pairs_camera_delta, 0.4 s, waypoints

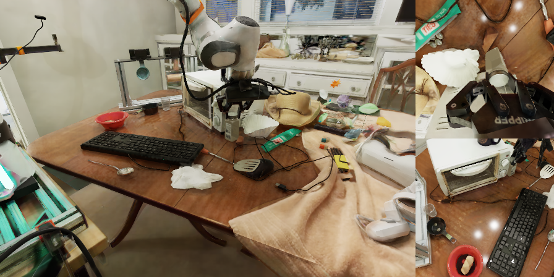R 96 -88 855, -3 67 74, -99 9 -12, 45. Camera 417, -3 -89 -46

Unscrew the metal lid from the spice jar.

position x=-2 y=+4 z=+0 rotation rx=-0.2 ry=-8.6 rz=-4.7 grip=-40
